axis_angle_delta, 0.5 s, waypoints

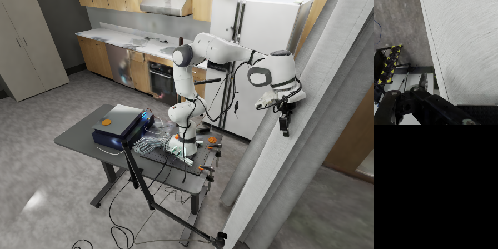R 149 538 476, 8 36 -93, -97 25 1, 87. Camera 932 363 1027, -73 -29 -61, -37 93 0

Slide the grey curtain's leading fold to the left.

position: -1.3 -6.4 -4.4; rotation: -0.99 0.10 0.07 12.0; gripper: 8.7
